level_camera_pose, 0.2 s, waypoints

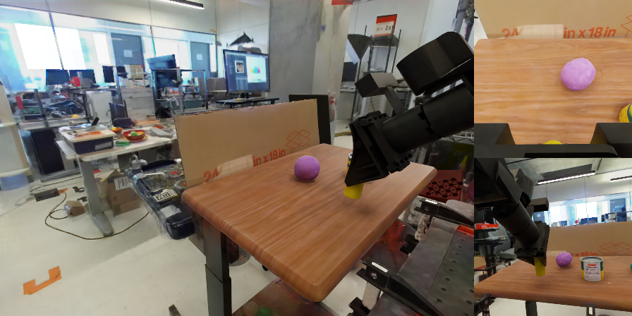R 217 182 391, -52 60 61, 76 0 65, 26. Camera 240, 0 33 94, 100 1 0
R554545348448560561576500565026

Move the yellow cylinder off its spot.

R556550347450563559576500565000
